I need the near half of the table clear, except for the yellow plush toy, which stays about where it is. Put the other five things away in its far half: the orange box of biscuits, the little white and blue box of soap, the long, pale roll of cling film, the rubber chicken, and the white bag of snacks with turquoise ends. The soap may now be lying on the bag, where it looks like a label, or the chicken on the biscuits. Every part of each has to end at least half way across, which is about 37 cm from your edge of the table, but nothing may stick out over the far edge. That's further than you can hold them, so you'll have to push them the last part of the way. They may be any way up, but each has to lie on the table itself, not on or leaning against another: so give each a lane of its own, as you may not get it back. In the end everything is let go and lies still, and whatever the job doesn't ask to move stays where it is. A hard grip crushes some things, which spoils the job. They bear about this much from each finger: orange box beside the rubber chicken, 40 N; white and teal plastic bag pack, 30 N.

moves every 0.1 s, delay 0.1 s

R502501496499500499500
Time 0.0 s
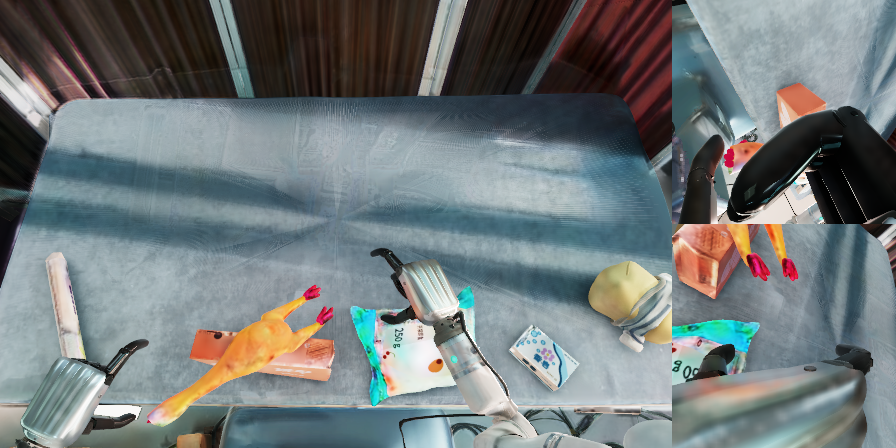C563 R516688315427564523486452587105e586634238 L417678275551580532518454587104e374607207

R504502492498501497500
R509505483496502494500
R513507476495502493500
R516508471493502491500
R517508470493503490500
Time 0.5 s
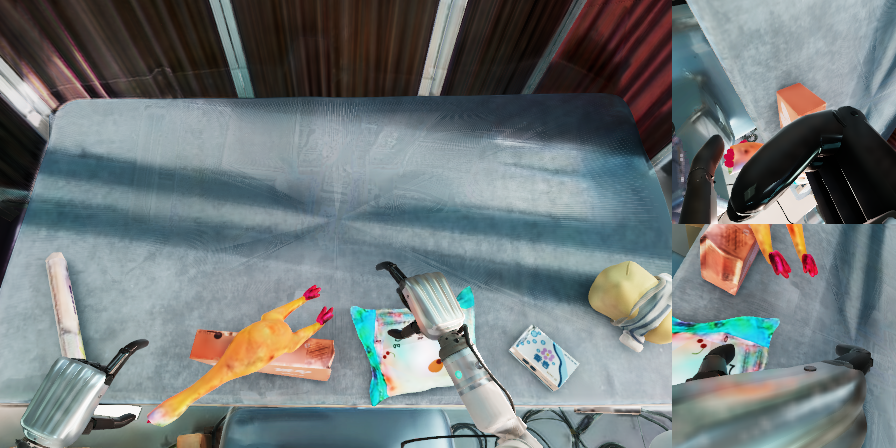C563 R520690306436574521482459590105e591631235 L417678275551580532518454587104e374607207

R516507469493503490500
R517508469493502490500
R517507470493502490500
R518508469493502490500
R516508468493501490500
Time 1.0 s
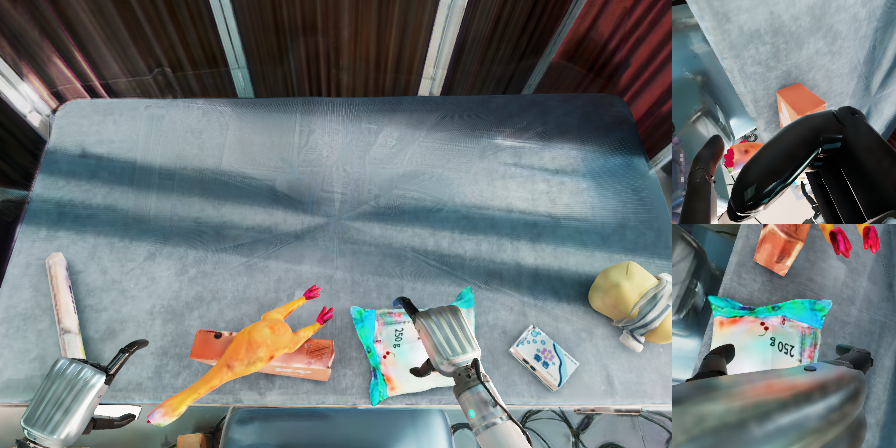C563 R527694290452587513479474594105e598626230 L417678275551580532518454587104e374607207

R517508469494501489500
R517507469494501489500
R517508469494501489500
R516508469494501489500
R516508468493500489500
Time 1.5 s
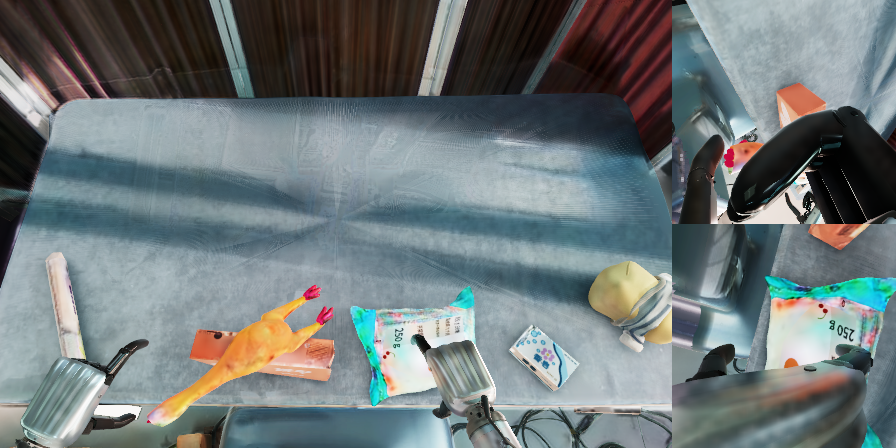C563 R535697275471596504475488596105e601624226 L417678275551580532518454587104e374607207

R516508468494500489500
R517508469494500489500
R509505481496500494500
R508505484497499495500
R510506482497499492500
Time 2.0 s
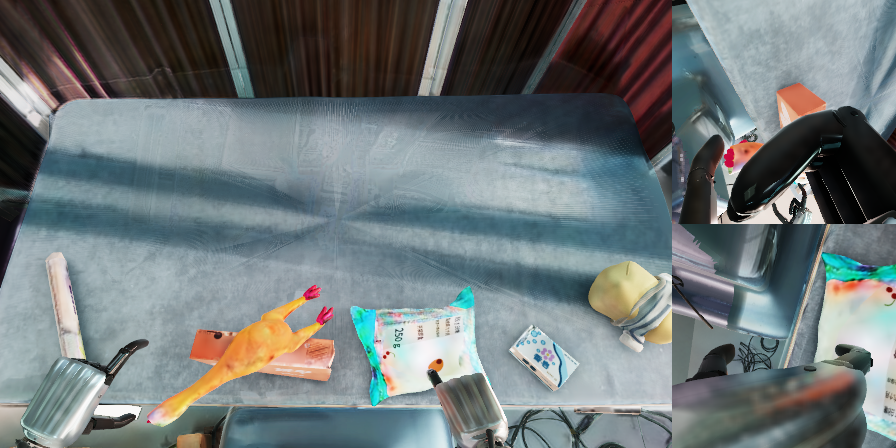C563 R542700262487599496472500596105e602625223 L417678275551580532518454587104e374607207

R509506480496499493500
R505508486496500495500
R504510491497499494500
R502509493498499495500
R503507495498499496500
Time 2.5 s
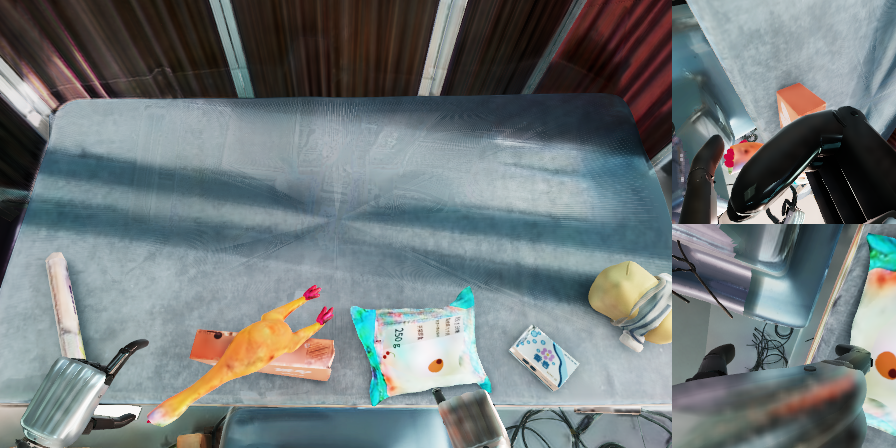C563 R544704256498600491471508595105e601628222 L417678275551580532518454587104e374607207

R502507496498500497500
R502507498499500497500
R500507499499499498500
R500507500499499497500
R500505501
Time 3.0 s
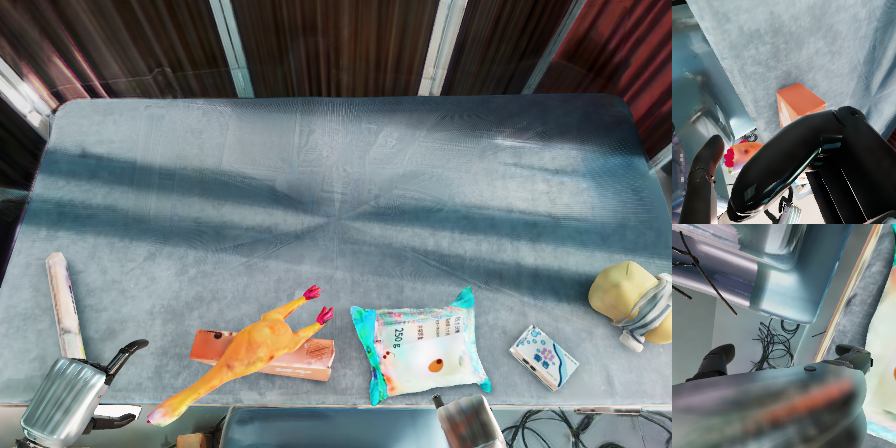C563 R545708254503599488470512595105e599630223 L417678275551580532518454587104e374607207

hold
hold
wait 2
R500500503
R501500507
R499501516501501500500
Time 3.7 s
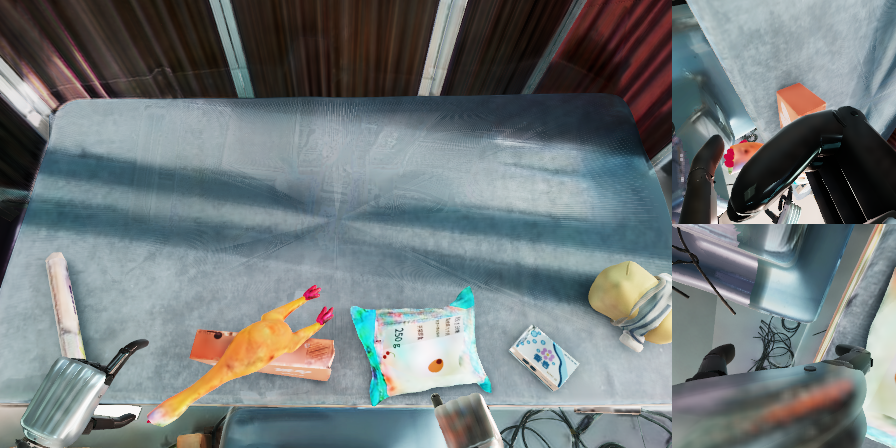C563 R545708256504599488471513595105e598630225 L417678275551580532518454587104e374607207

R498502524
R492502530501502501500
R490502534502502501500
R488502535503502501500
R488502534502502501500
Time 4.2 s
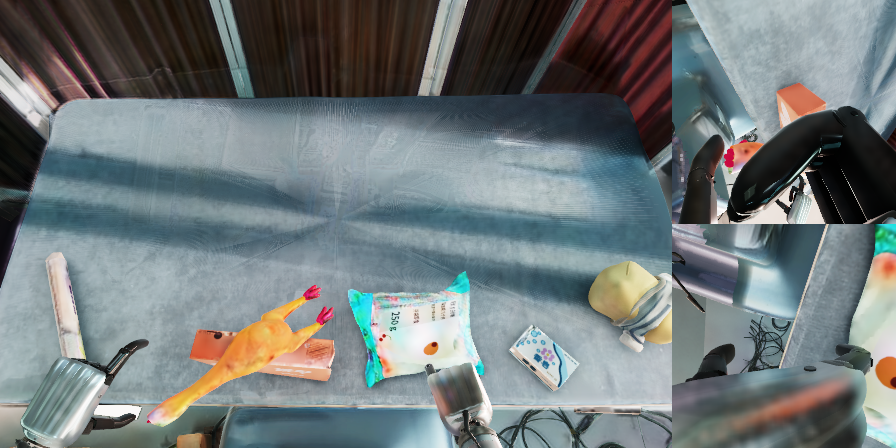C563 R542709271503600491474509596105e595629232 L417678275551580532518454587104e374607207

R487501533502502501500
R489501530502502501500
R492501520
R494501516
R494501515500501500500
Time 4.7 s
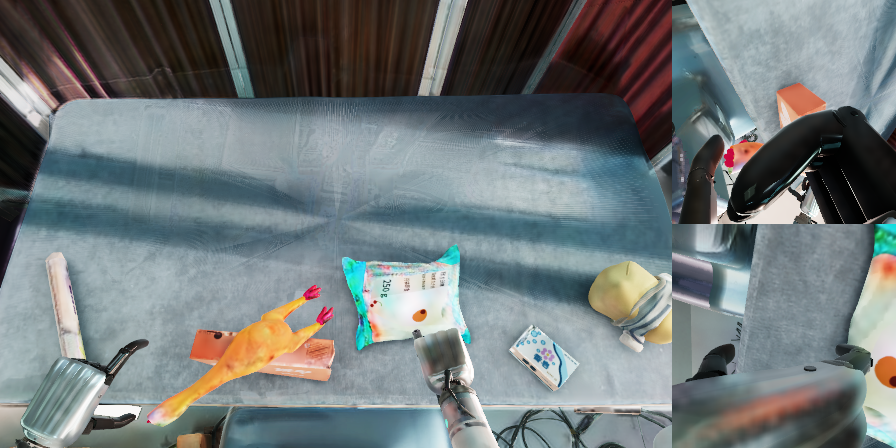C563 R538710284502600494477507597105e589630239 L417678275551580532518454587104e374607207

R494500515
R495501511
R496501509
R497501506
R498500505
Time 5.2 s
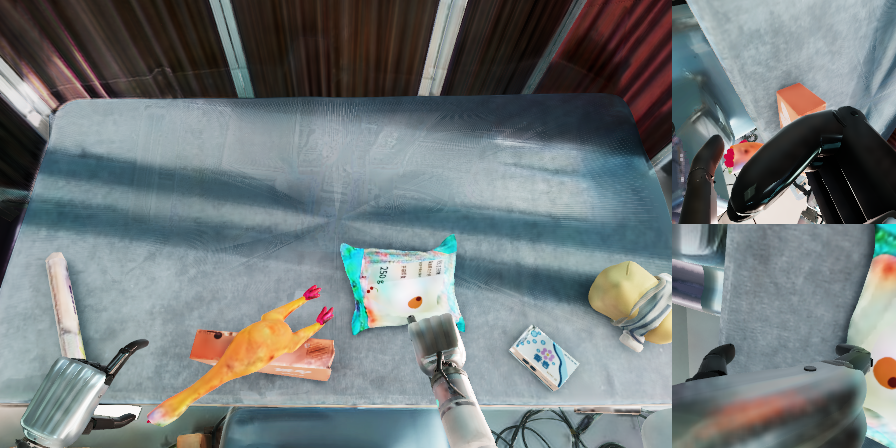C563 R536710290502600494478506597105e587629242 L417678275551580532518454587104e374607207

R498500506
R497500507
R498500507
R499501504
hold
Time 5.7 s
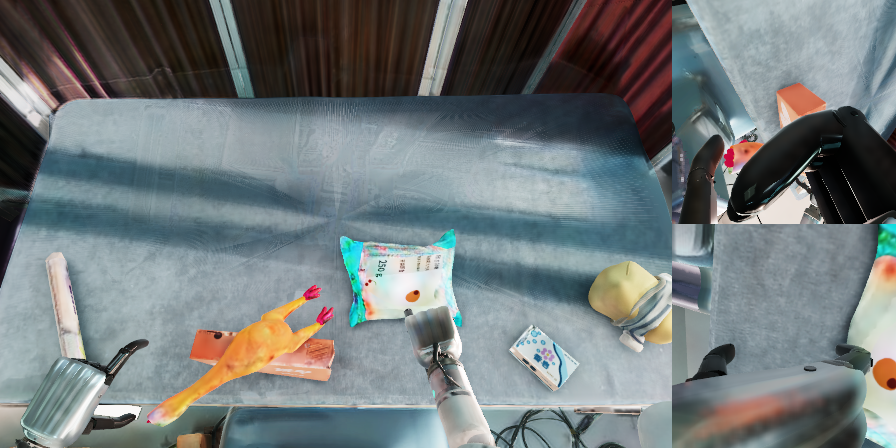C563 R535710293502600494478506597105e586628243 L417678275551580532518454587104e374607207

hold
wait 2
R498500505501501500500
R497500511
R495500522501501501500
R493501530502501501500
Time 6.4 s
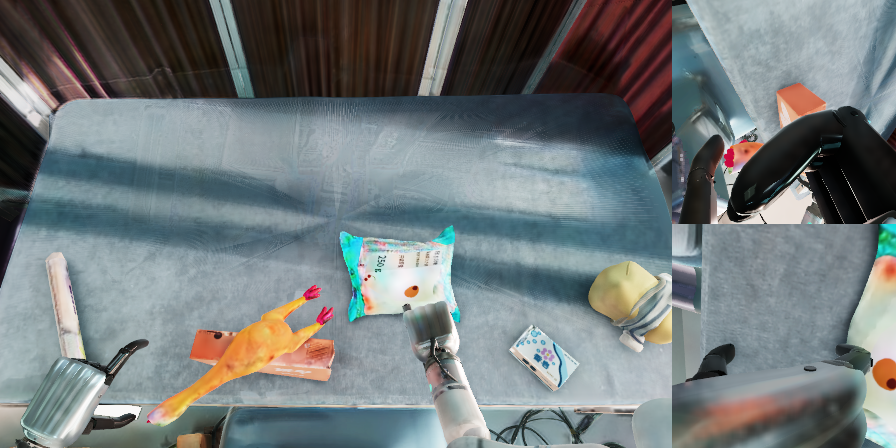C563 R535710298501600495479505598105e583628245 L417678275551580532518454587104e374607207

R491501534502502501500
R490501534
R490501533501501501500
R491501530502502501500
R492501520
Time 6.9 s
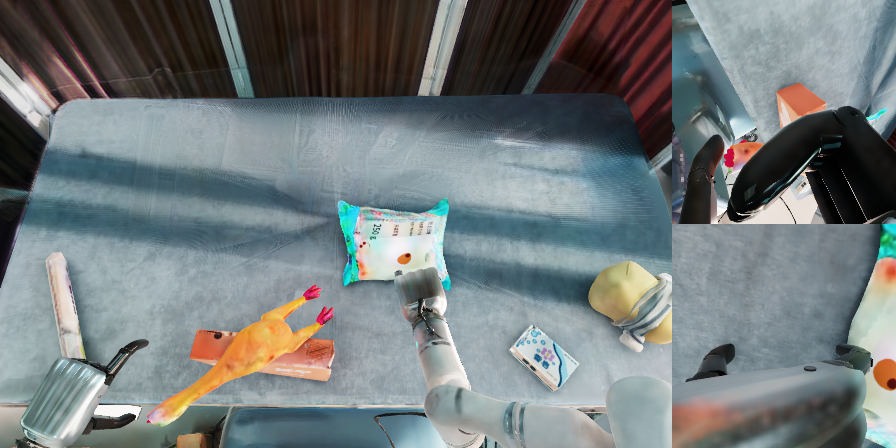C563 R531711315501600498482502598105e577627251 L417678275551580532518454587104e374607207

R494500516
R495500515
R495500514
R496500511
R497500509
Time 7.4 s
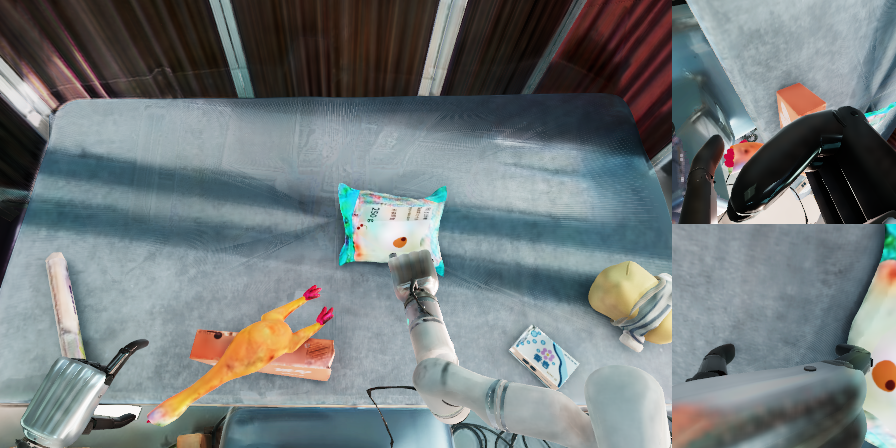C563 R529711323500600499482501598105e572627253 L417678275551580532518454587104e374607207

R498500506
R498500505
R497500506
R497500507
R497500507
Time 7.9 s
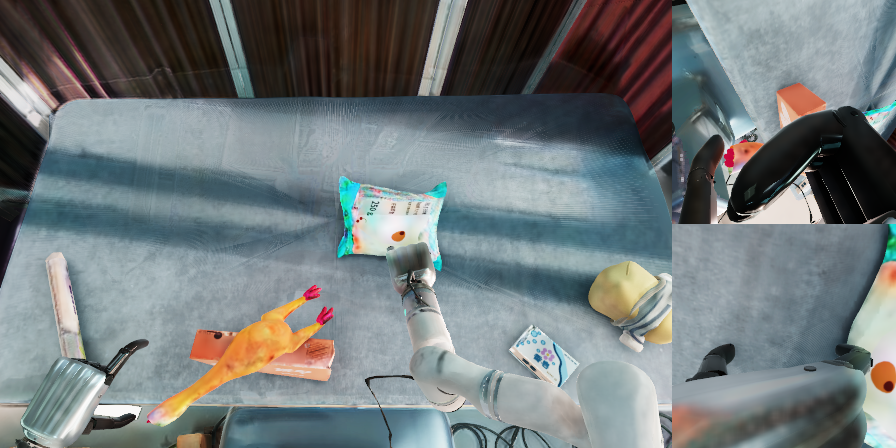C563 R528711326500600499482501598105e571626254 L417678275551580532518454587104e374607207

R498500504
hold
hold
hold
R501500504
R502500509
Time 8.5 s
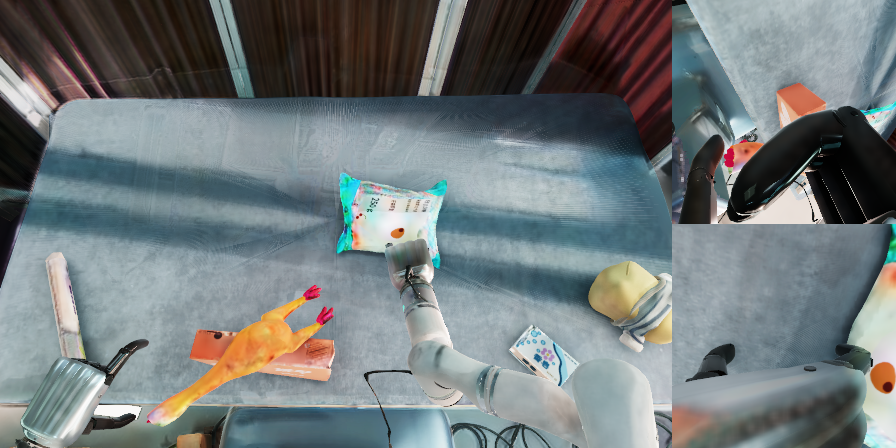C563 R528711328500600499482501598105e569626255 L417678275551580532518454587104e374607207

R504501519501500500500
R505501526
R506500529501500500500
R505500530501499500500
R505500530
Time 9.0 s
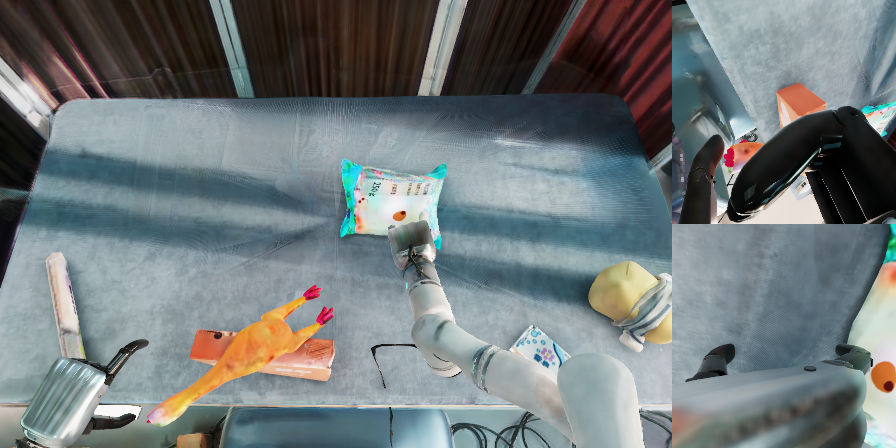C563 R531711340501600500482500598105e565626257 L417678275551580532518454587104e374607207

R504500526
R502500518501499501500
R501501514
R501501513
R501500512
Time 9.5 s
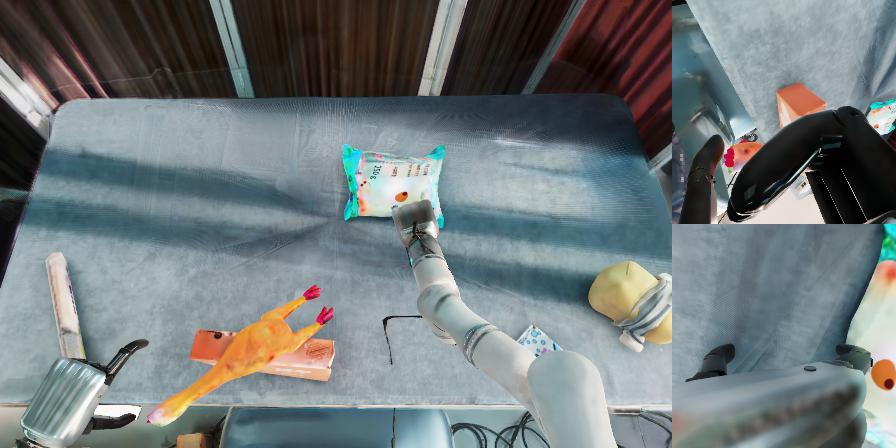C563 R533711351500600501481499598105e558627258 L417678275551580532518454587104e374607207

R501500510
R501500508
R500500506
R500500505
R500500506
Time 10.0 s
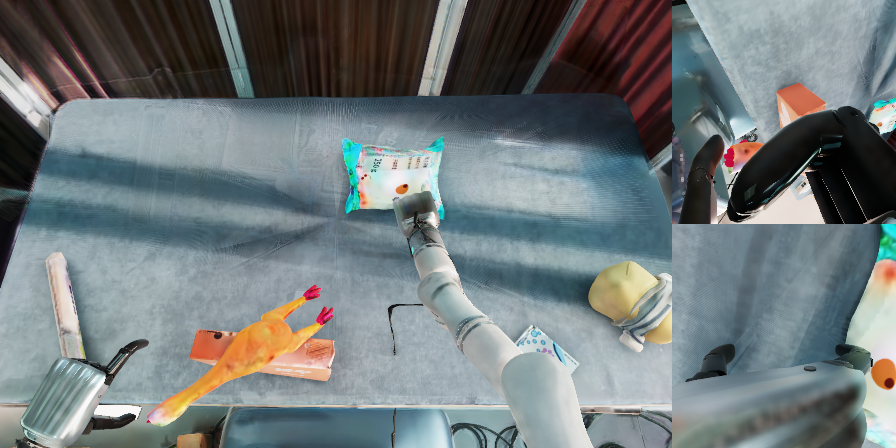C563 R534711355500600501481499598105e552629258 L417678275551580532518454587104e374607207

R501500507
R500500504
hold
hold
hold
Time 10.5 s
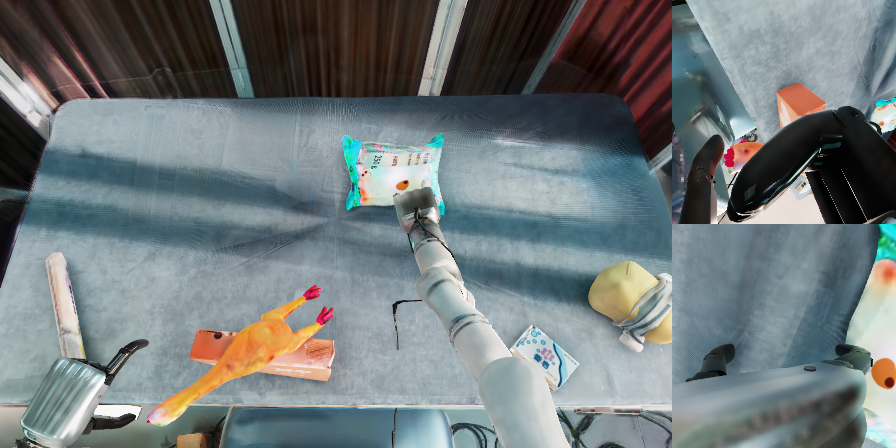C563 R534711356500600501481499598105e549629257 L417678275551580532518454587104e374607207

hold
R499498497500501500500
R498494493500502501500
R503489487499507503500
R510484483500509501500
R516488478499510502495
R523492476499510501495
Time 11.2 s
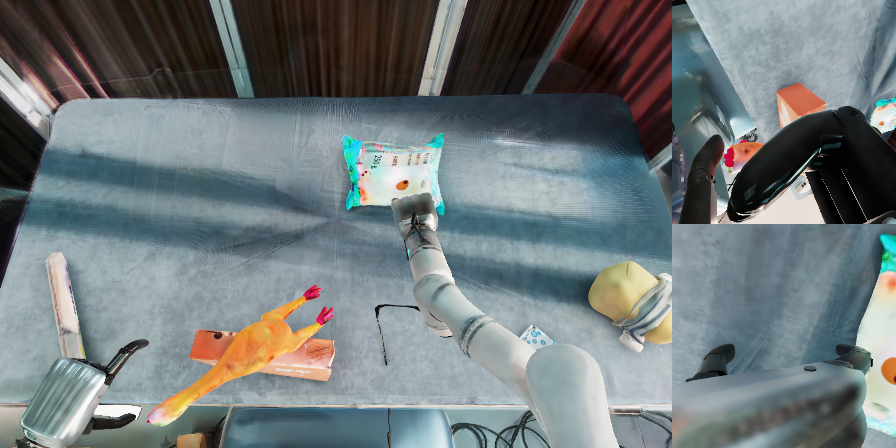C563 R532706348497600500488500599105e560624259 L417678275551580532518454587104e374607207

R530495476500511500500
R530496476500510501500
R530497476500510501500
R531497476500510501500
R529498475499510501500
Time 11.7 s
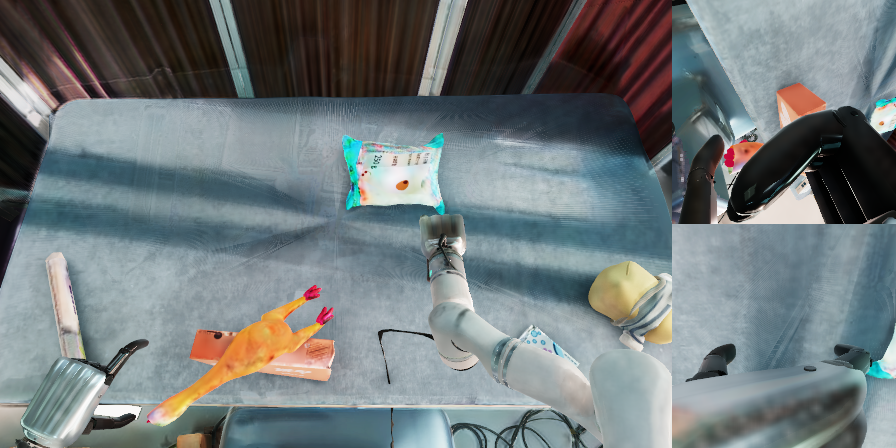C563 R544704336494600500505500600103e573621256 L417678275551580532518454587104e374607207

R530497475499510501500
R529497475500510501500
R529498475500510501500
R528498475500509501500
R529498475500509501500
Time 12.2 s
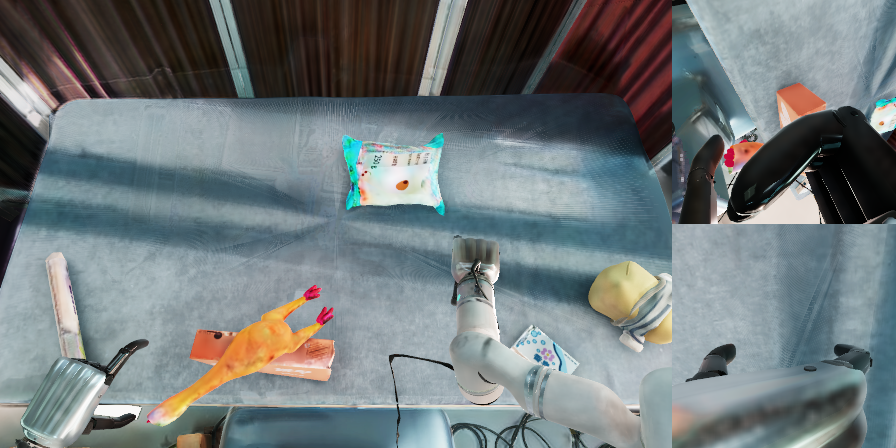C563 R557703323490600501521501598103e583621250 L417678275551580532518454587104e374607207

R529498474500510500500
R529497474500510500500
R528497474500509501500
R529497474500509501500
R529498474500510501500
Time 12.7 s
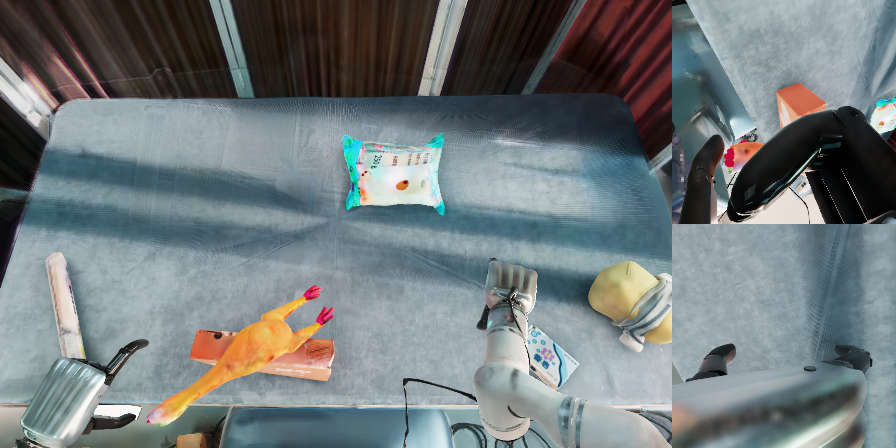C563 R569701310488599503536502593103e591621243 L417678275551580532518454587104e374607207

R528498474500510501500
R528498474500509501500
R528498473500509501500
R527498474500509501500
R523498478500508501500
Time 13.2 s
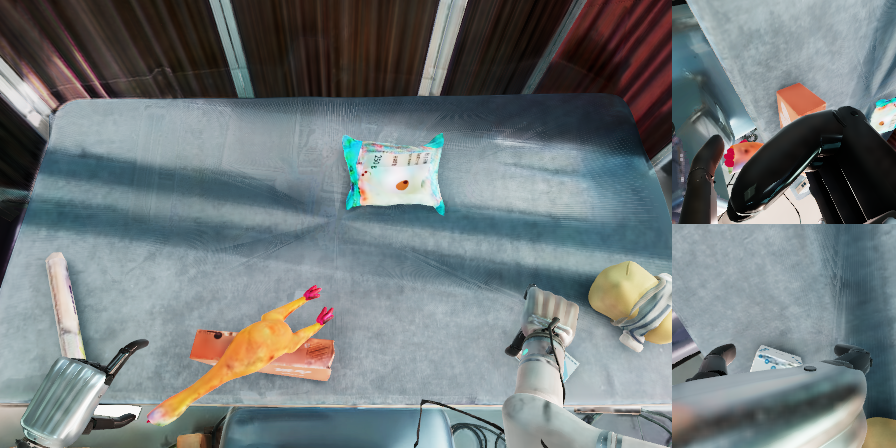C563 R581700298485599505550503587103e598620235 L417678275551580532518454587104e374607207

R518498483500506500500
R515499486500505500500
R513499488500504500500
R512499489500504500500
R510499491500503500500
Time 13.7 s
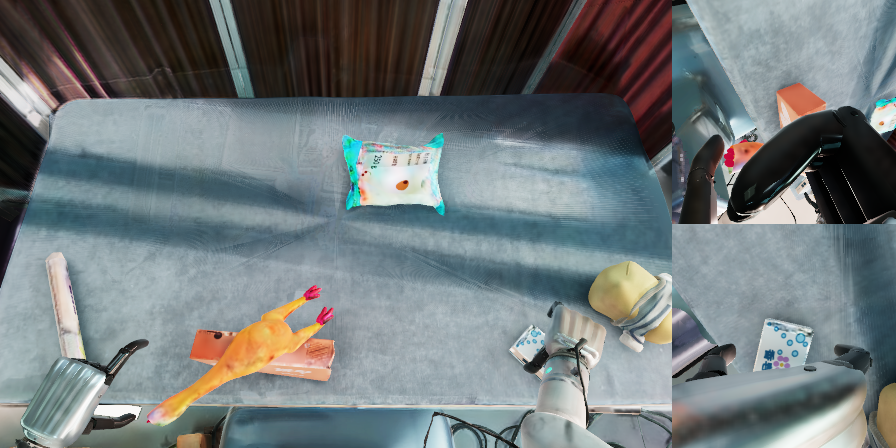C563 R587699291484598507557503582103e601619230 L417678275551580532518454587104e374607207

R509499492
R508500494500502499500
R507500494500503500500
R507500493
R507500493499502500500
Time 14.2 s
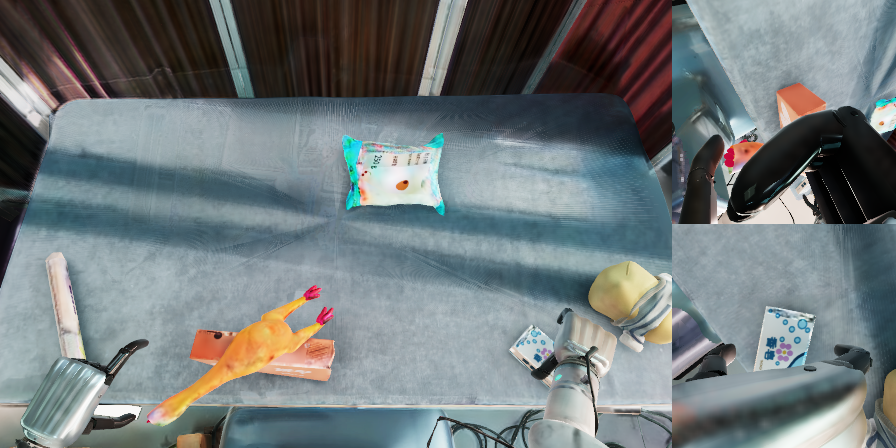C563 R590699289484598508559504581103e602619228 L417678275551580532518454587104e374607207

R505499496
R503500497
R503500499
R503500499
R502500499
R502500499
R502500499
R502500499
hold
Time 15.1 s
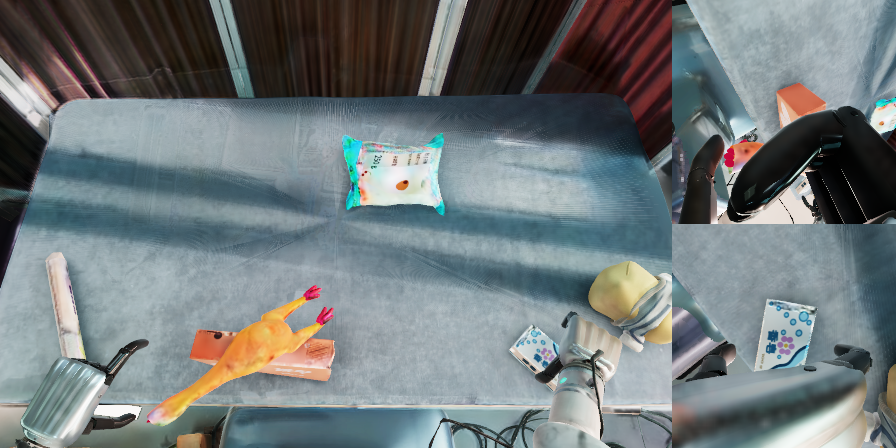C563 R591699288484598507560504580103e603618228 L417678275551580532518454587104e374607207

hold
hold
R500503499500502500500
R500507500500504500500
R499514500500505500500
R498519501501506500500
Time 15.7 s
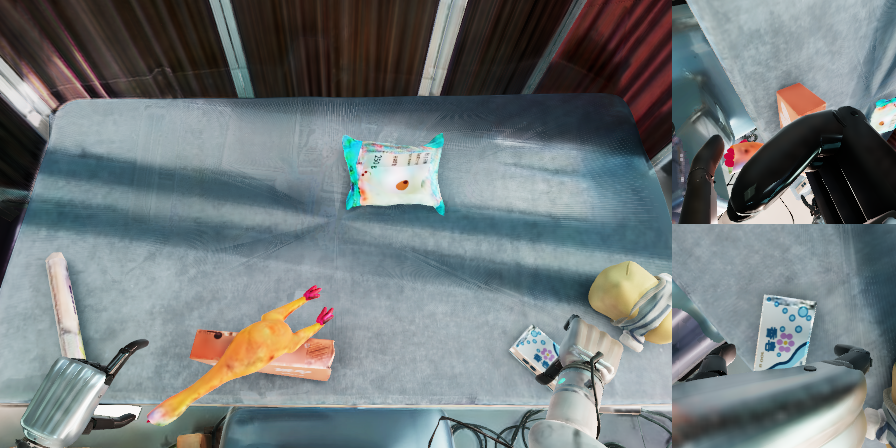C563 R592702287485599508564504577103e601621228 L417678275551580532518454587104e374607207

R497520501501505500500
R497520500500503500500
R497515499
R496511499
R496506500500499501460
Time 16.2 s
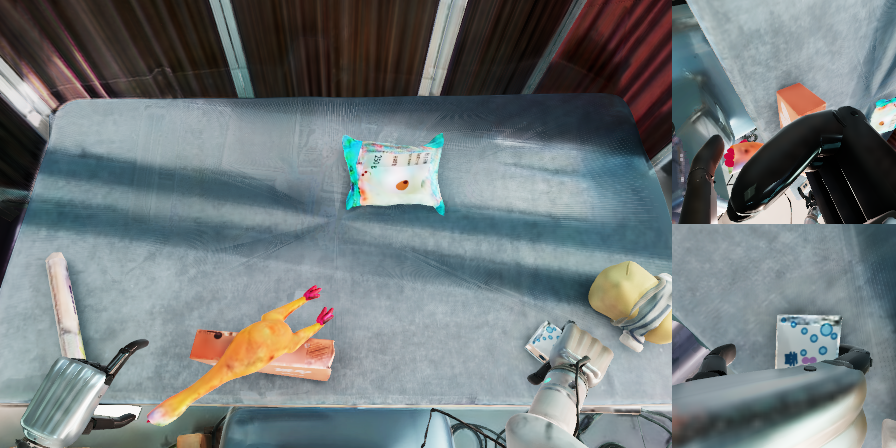C563 R592709288486599510568502573103e598628229 L417678275551580532518454587104e374607207

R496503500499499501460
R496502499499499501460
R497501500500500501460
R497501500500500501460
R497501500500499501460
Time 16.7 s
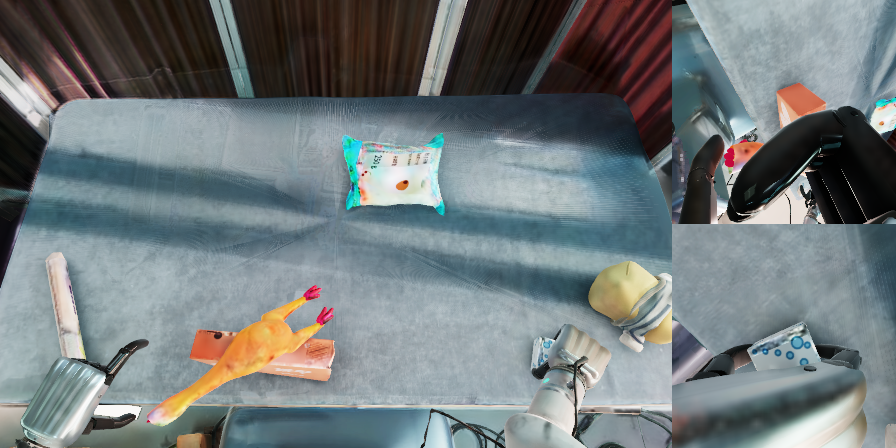C563 R592710287486599509568503573061e598628229 L417678275551580532518454587104e374607207

R497501500
R498493500
R499486500
R503480501
R505478502
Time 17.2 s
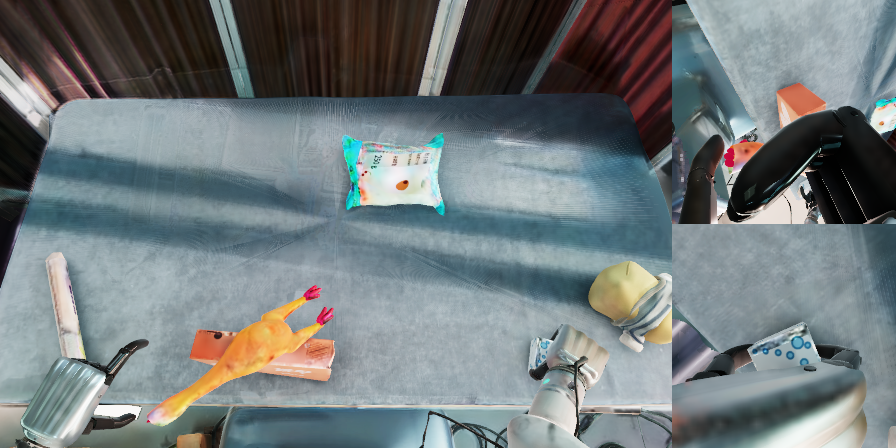C563 R590706287484598508567505574061e598626229 L417678275551580532518454587104e374607207

R504486502
R504494502
R503498501
R502497501
R502497501
R503498502
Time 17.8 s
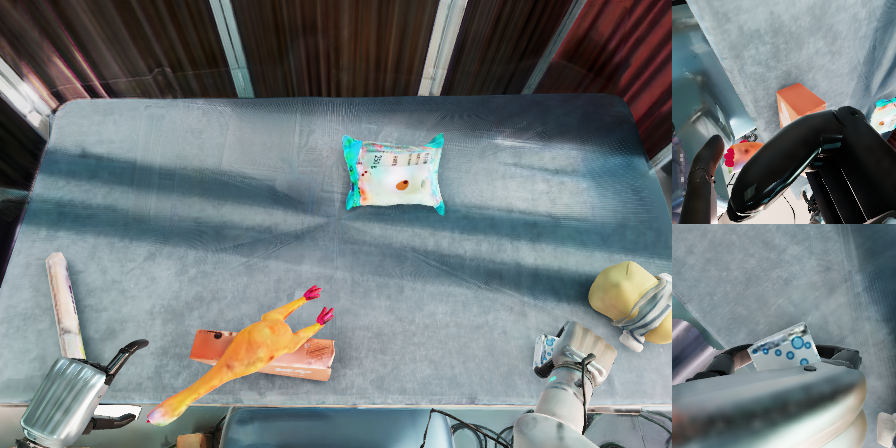C563 R590703287484598509567505574061e600624230 L417678275551580532518454587104e374607207

R502498502
R501499501
hold
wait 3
R499500504
R497500508
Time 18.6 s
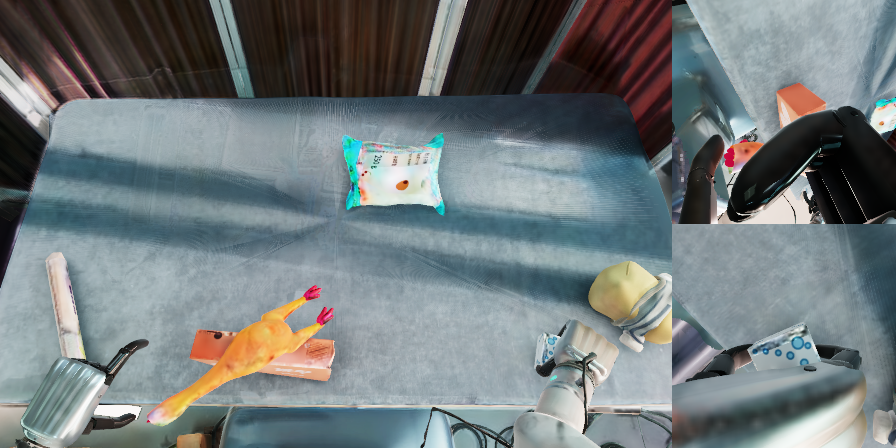C563 R591703288485598509568504574061e599623231 L417678275551580532518454587104e374607207

R493500519500498500490
R489501526500496500490
R487500532500495501490
R486501533500495501490
R486500534500495501490
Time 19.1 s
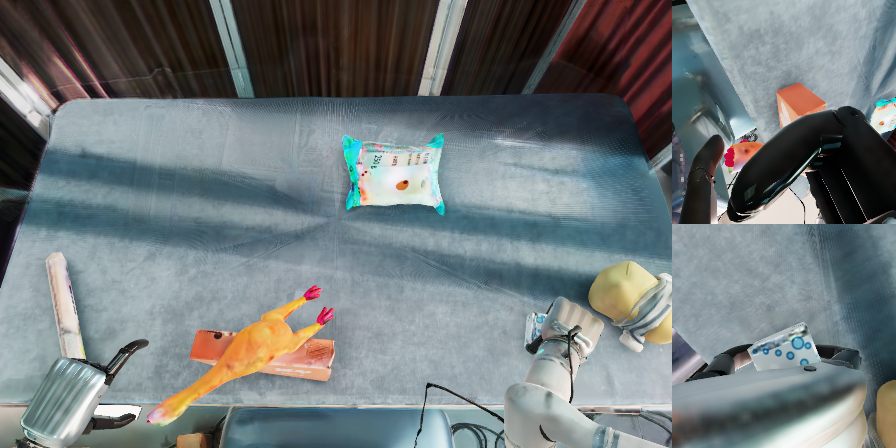C563 R587703301485599508563503577061e595623237 L417678275551580532518454587104e374607207

R485501533500495501490
R486500534500496501490
R486501534500496501490
R486500534500495501490
R485501533500495501490
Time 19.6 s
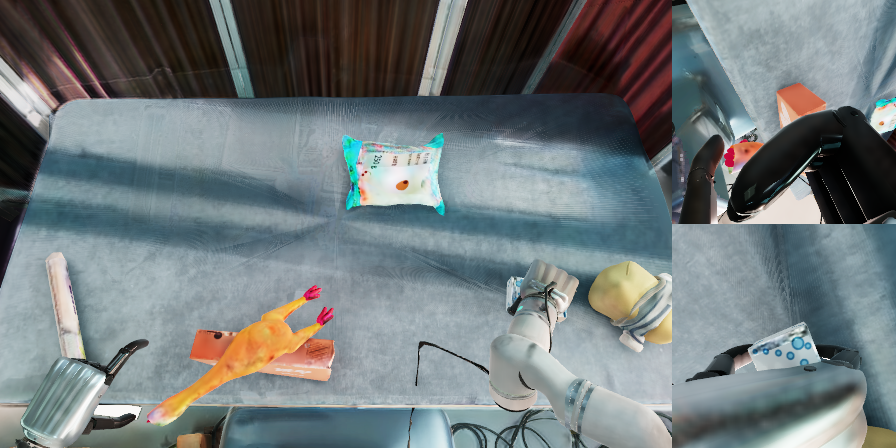C563 R582703318484599506557504582060e588622245 L417678275551580532518454587104e374607207

R485500534500495501490
R485501534500495501490
R485500534501496501490
R485501533500496501490
R484501533500495501490
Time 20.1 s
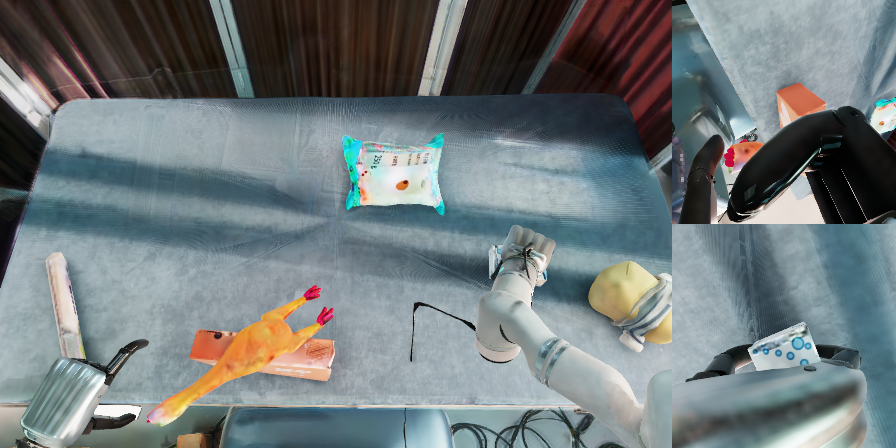C563 R576703335484599505550504586060e579621252 L417678275551580532518454587104e374607207

R485500531500495501490
R489500520500497501490
R490502516500497501490
R492505515500497501490
R491504515500497501490
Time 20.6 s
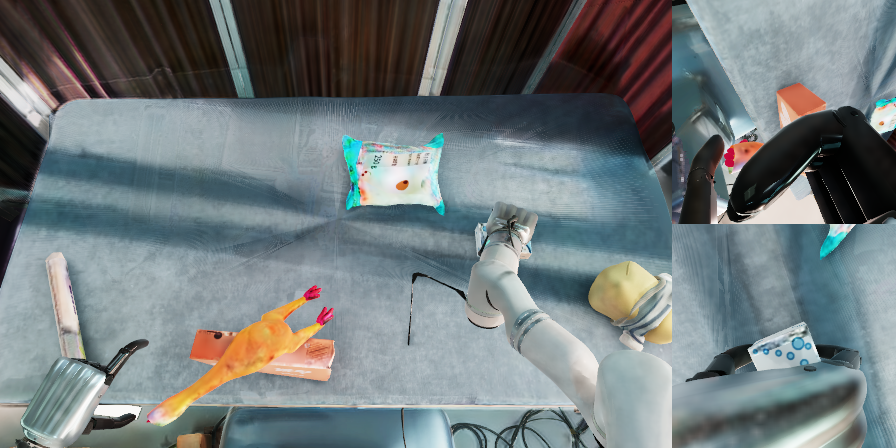C563 R572704346483599504545504589060e570622257 L417678275551580532518454587104e374607207

R493503509
R495505506500498501490
R497508503
R498509502500498501490
R497508503
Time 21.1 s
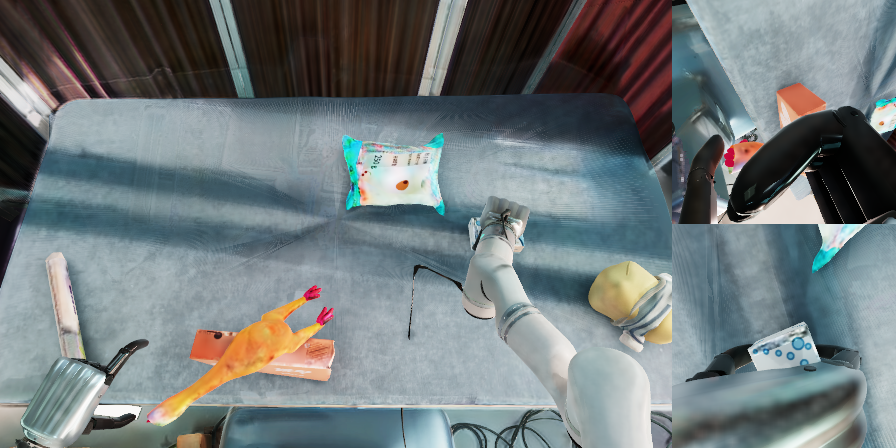C563 R570706349482598504542504591060e565624258 L417678275551580532518454587104e374607207

R498505502
R497505501500498500490
R498507501
R499506500
R498503500500499500540
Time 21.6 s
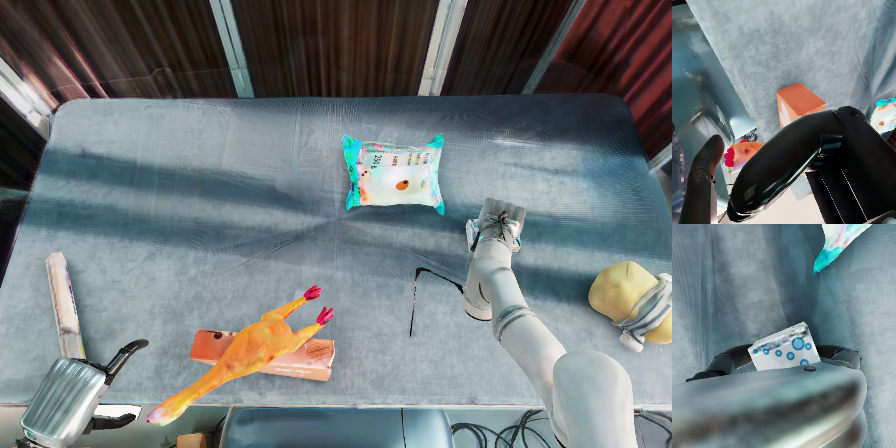C563 R570709350483598503541504591060e562626257 L417678275551580532518454587104e374607207

R498501500500499500540
R498501500500499501538
R499501500500500501516
R500501499500500500508
hold
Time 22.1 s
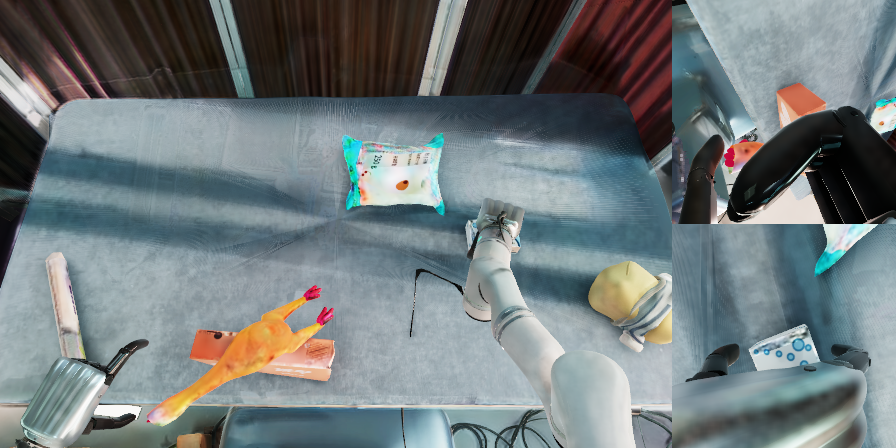C563 R570709350483598504540504592097e562626257 L417678275551580532518454587104e374607207

hold
hold
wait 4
R500494500
R500488500
R502486501
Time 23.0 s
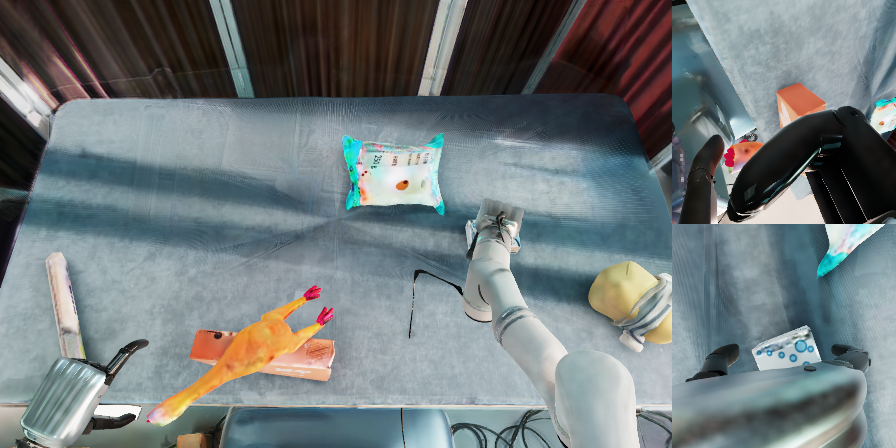C563 R569707350482598503539504592097e565625257 L417678275551580532518454587104e374607207

R503488500500499499500
R503485494499496498500
R505482488499495497500
R511483481499495496500
R512487474499494496500
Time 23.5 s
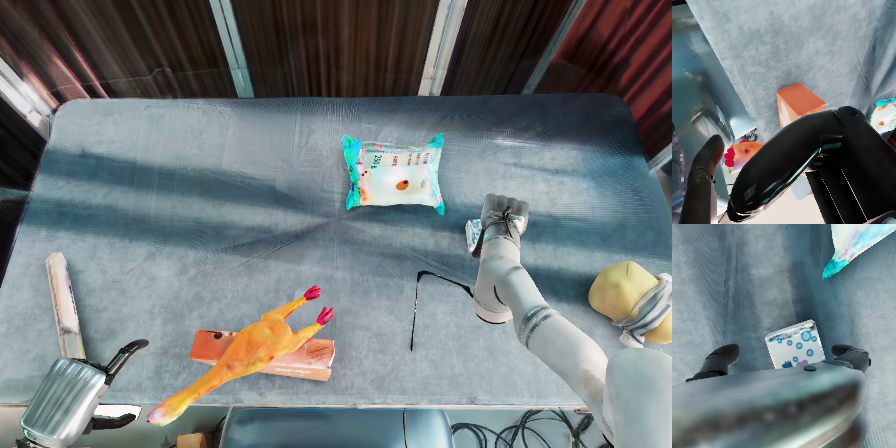C563 R570700346486599501533504594097e576619255 L417678275551580532518454587104e374607207

R513492470499494496500
R514495469499494495500
R514501470499494495500
R513505470500493496500
R511511473500494496500
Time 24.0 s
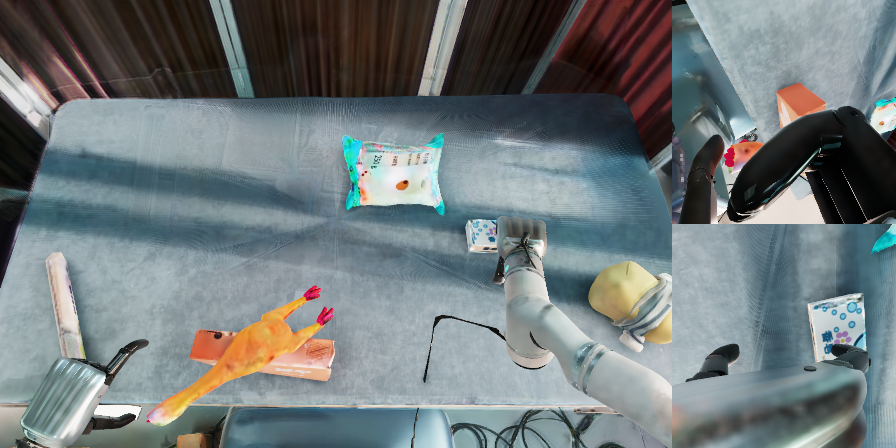C563 R575699330492600498521503598097e589615248 L417678275551580532518454587104e374607207

R509513479500495496500
R505511485499496498500
R503512490499496498500
R502511494500497498500
R500511495500497499500
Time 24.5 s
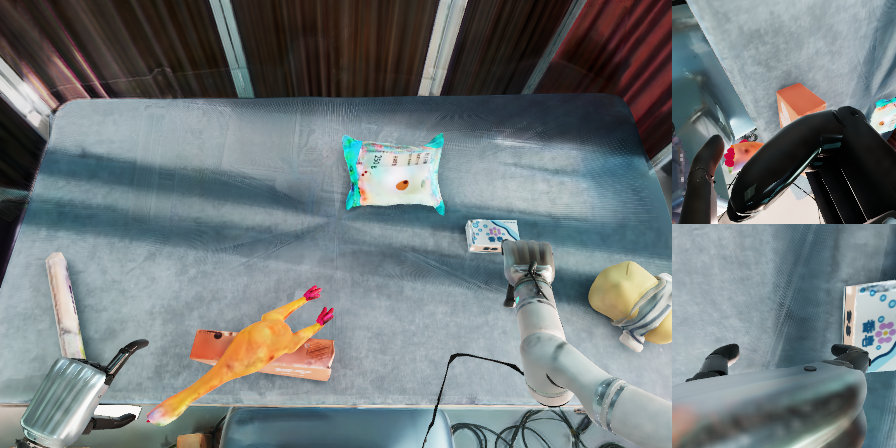C563 R579704323498600498515503599097e594617242 L417678275551580532518454587104e374607207

R500509496
R501508497500498499500
R500505498
R499506499
R499507500500499499500
